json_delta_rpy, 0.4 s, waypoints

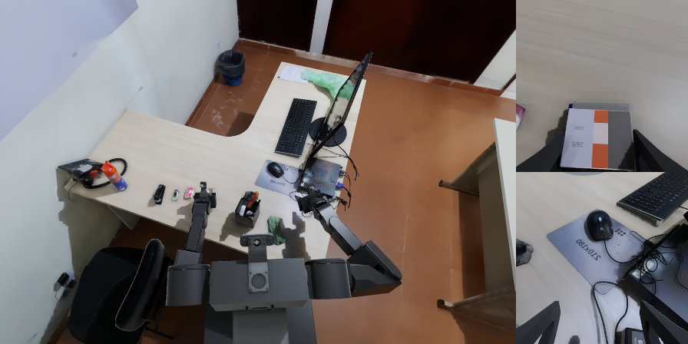R 448 -220 133, 78 36 -51, 42 -91 0, 67. L 525 232 30, 81 -6 -58, -6 -100 2, 52. Camera -189 3 1321, 54 -2 -84, -4 -100 -1

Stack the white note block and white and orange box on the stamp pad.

{"right": {"position": {"x": 0.7, "y": 0.5, "z": 0.2}, "rotation": {"roll": -0.1, "pitch": 0.0, "yaw": 0.3}}, "left": {"position": {"x": 2.2, "y": 4.0, "z": 3.8}, "rotation": {"roll": 0.3, "pitch": -0.6, "yaw": 0.2}, "grip": 0.11}}
